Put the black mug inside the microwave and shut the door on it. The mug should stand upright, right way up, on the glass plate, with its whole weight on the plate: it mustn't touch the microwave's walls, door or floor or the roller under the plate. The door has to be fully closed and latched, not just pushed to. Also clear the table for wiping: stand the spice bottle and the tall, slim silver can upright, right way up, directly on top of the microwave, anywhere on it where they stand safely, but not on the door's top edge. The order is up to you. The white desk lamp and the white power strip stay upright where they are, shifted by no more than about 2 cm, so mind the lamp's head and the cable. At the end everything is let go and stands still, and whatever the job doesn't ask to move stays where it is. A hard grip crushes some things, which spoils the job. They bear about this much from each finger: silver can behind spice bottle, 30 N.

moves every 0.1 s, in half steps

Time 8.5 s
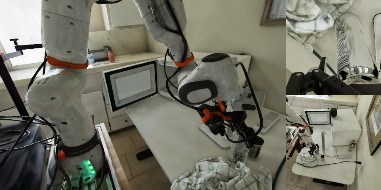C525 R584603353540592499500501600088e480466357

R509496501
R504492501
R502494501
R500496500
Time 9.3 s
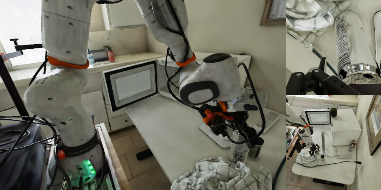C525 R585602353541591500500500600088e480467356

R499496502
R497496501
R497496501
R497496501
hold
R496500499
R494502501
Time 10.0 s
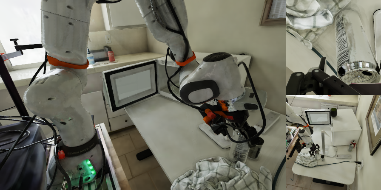C525 R585602353541591500500500600088e480466356

R494502501
R494502501
R494502501
R497502501
R497500501
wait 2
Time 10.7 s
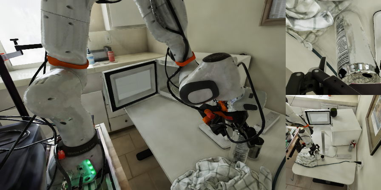C525 R585602353541591500500500600088e480466356

R499498502499500502467
R500500500499500502467
R500500500499500502471
R500502500500500500480
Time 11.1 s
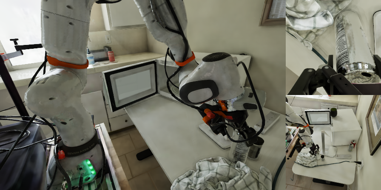C525 R585602353541591500500500600062e480466357

R498502499502500501489
hold
hold
hold
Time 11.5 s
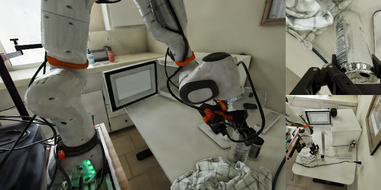C525 R585602353541591500500500600056e480466357

hold
hold
hold
hold
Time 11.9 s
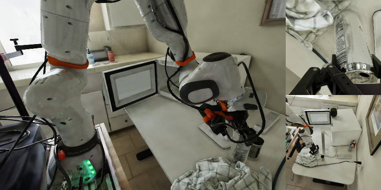C525 R585601353541591500501499600056e479466356

hold
R497478501
R494452501
R490414501
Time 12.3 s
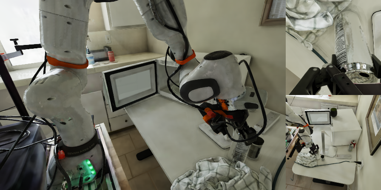C525 R584600353540592501500499600056e477465356

R487380501
R485376504
R483388508
R484426509501506498500
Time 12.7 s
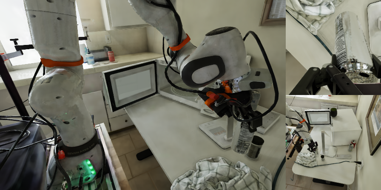C525 R583584352540592500498500600056e467459356

R488460507501506498500
R494484506501506498500
R500496507
R504498505
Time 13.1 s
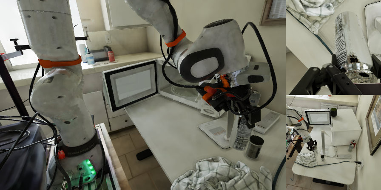C525 R581581352539592500499500600056e462457355

R507496507
R508494506
R508494503
R507496500
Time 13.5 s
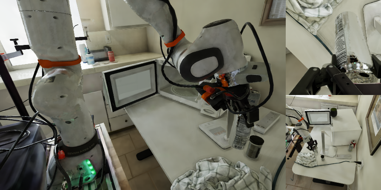C525 R581581353539592500500500600056e462457355

R508496498
R508496498
R506496499
R504498501
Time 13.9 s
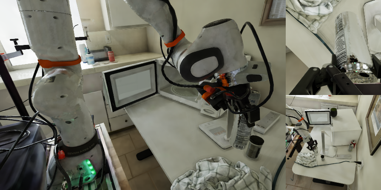C525 R582580353540592500501500600056e462457355

hold
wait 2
R502476504500496500500
R503452507
R502406511500490500500
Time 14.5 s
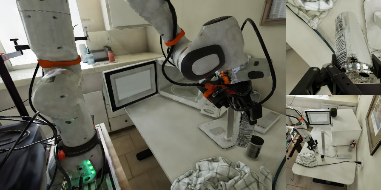C525 R584577353542591500499501600056e460457354

R497370515501488503500
R493338517502486504500
R491320521502484504500
R488314521501482506500
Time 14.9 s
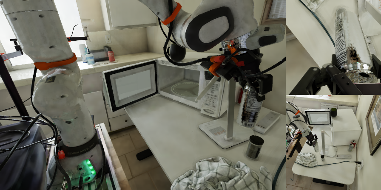C525 R585554356542591503494500600056e449454351

R488316521499478504500
R492320523499476504500
R494324523498476506500
R498328528498476506500
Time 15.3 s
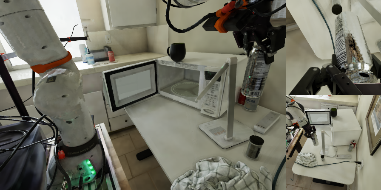C525 R585526358542590506486500599056e439452348

R503330536498474506500
R514340562498472506500
R525352589499470504500
R541394630501472506500
